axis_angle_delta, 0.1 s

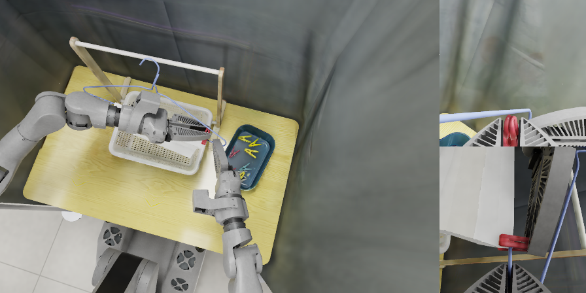R 497 -224 367, 84 44 -32, 38 -5 92, 3. L 515 -186 393, 20 -92 -33, -83 -33 44, 17. Camera 299 -293 1247, 21 6 -97, 29 -96 0

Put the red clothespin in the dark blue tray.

right position: 0.0 0.0 0.0; gripper: 0.0
left position: -0.1 0.0 -0.1; rotation: 0.59 0.46 -0.66 0.1; gripper: 0.4
